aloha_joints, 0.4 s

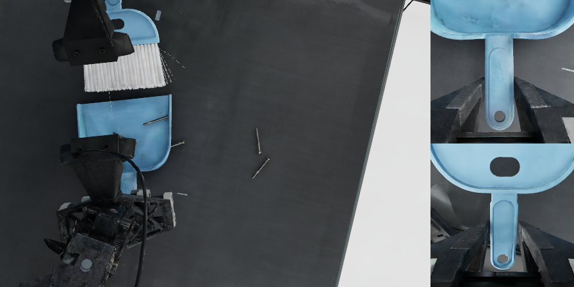R joints -23 -4 33 -9 75 -42, 130 -247 122, 6 -26 -96, 93 36 -4, 24. L joints 1 14 24 9 36 -27, 25 46 47, 10 -27 -96, -93 -37 1, 23. Camera -109 8 693, 5 -13 -99, -96 -27 -1
[0.016, 0.246, 0.426, 0.156, 0.626, -0.476, 0.34, -0.395, -0.068, 0.571, -0.156, 1.304, -0.728, 0.36]

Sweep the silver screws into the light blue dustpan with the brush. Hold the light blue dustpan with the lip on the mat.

[-0.175, 0.250, 0.385, 0.279, 0.699, -0.834, 0.00, -0.329, -0.138, 0.627, -0.175, 1.298, -0.778, 0.00]
